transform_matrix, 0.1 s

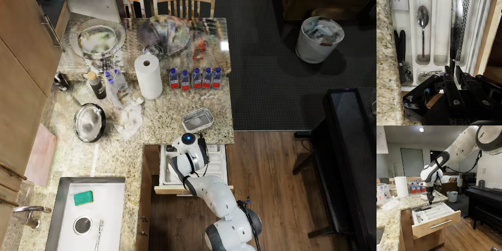R 644 232 61, 1 0 -100, -100 -3 -1, 13. Camera 105 257 1585, 46 -2 -89, -4 -100 1
matrix: 0.034 -0.999 0.006 0.644 -0.999 -0.034 0.003 0.232 -0.003 -0.006 -1.000 0.061; gripper: 0.013

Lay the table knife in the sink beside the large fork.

matrix: 0.333 -0.942 0.033 0.609 -0.943 -0.332 0.036 0.349 -0.023 -0.043 -0.999 0.058; gripper: 0.000
